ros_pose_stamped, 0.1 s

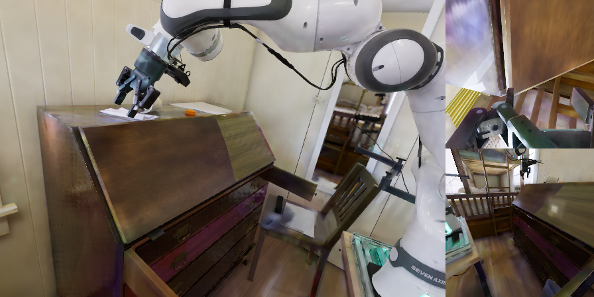R 820 140 311, 36 29 -89, -93 22 -30, 67. Camera 349 594 448, 32 -89 -33, -91 -39 16
pose: {position: {x: 0.8197, y: 0.1402, z: 0.3112}, orientation: {x: -0.623, y: 0.745, z: -0.003, w: 0.239}}
gripper: {position: 0.0672}

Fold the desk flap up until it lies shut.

finished: true
